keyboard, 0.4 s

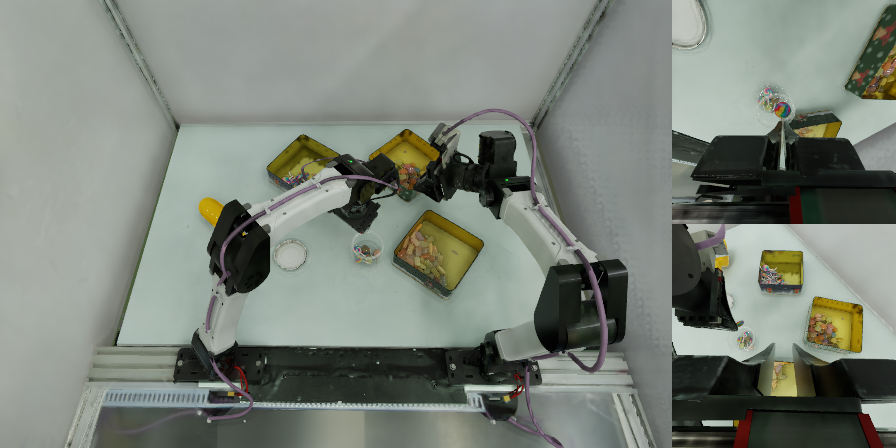R 176 740 550, -75 42 51, 57 2 82, 28. L 42 828 483, -5 96 29, 63 -19 75, 3. Camera 951, -2 86 51, 100 3 0

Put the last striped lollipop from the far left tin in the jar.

L> d6 f25 s6 k2 j2 x3
